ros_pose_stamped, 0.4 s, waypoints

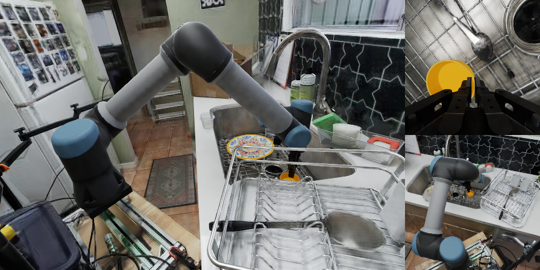R 592 -390 98, -16 0 -99, 98 15 -16, 5. Camera -121 -622 692, 62 63 -47, 66 -74 -13
pose: {position: {x: 0.5915, y: -0.3896, z: 0.0978}, orientation: {x: -0.650, y: -0.756, z: 0.052, w: 0.061}}
gripper: {position: 0.0048}

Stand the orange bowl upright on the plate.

pose: {position: {x: 0.6802, y: -0.2745, z: 0.0999}, orientation: {x: -0.520, y: -0.850, z: 0.062, w: 0.051}}
gripper: {position: 0.0001}
